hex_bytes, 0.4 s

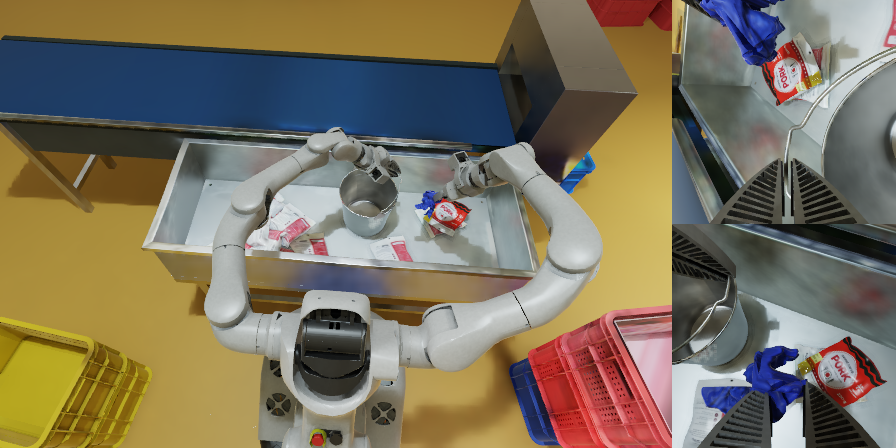R 375 1002 733, -14 92 38, 95 1 33, 32. L 237 1027 864, 65 71 28, -65 71 -28, 8. Camera 1285, 1 85 53, 100 -1 0

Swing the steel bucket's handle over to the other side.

800800800800800800FFF7FC8738B5800800800F5A
